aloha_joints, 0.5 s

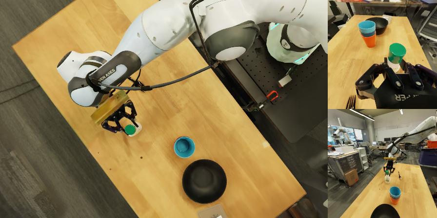R joints -31 66 12 -68 35 99 45, 648 -74 106, -7 82 -56, 100 9 0, 37. Camera 545 -34 1166, -3 -3 -100, -81 58 1
[-0.549, 1.147, 0.216, -1.181, 0.615, 1.735, 0.780, 0.44]

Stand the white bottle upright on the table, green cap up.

[-0.543, 1.180, 0.213, -1.154, 0.611, 1.745, 0.776, 0.00]
